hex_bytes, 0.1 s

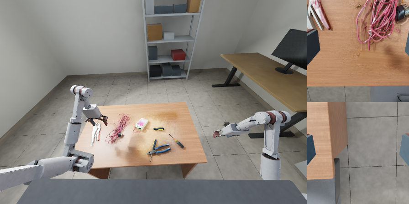R 413 646 327, 1 97 26, 100 -1 0, 78. L -397 627 417, 0 100 1, 100 0 0, 78. Base. Camera 816, -2 70 71, 100 3 0

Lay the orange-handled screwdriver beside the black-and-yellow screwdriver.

800800800800800800014800800800800800800000841800800
